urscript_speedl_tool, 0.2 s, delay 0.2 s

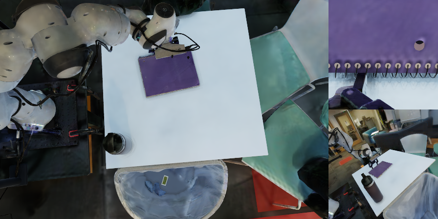R -2 1116 508, 0 100 -2, -97 -1 -22, 88. Camera 1116, 0 98 19, 100 0 0

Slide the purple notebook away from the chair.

speedl(in_tool([0.139, -0.038, -0.001, 0.03, 0.00, 0.20]), a=5)
rq_move(0)
